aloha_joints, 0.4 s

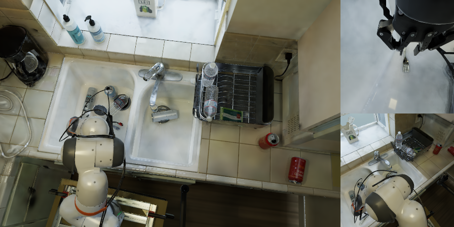R joints -14 33 33 -139 14 156 -105, 369 233 -194, -31 34 -89, 92 33 -19, 44. Camera 175 -305 1289, 29 6 -96, 21 -98 0
[-0.251, 0.579, 0.578, -2.420, 0.245, 2.717, -1.832, 0.50]

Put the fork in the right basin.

[-0.255, 0.595, 0.581, -2.425, 0.254, 2.737, -1.835, 0.50]
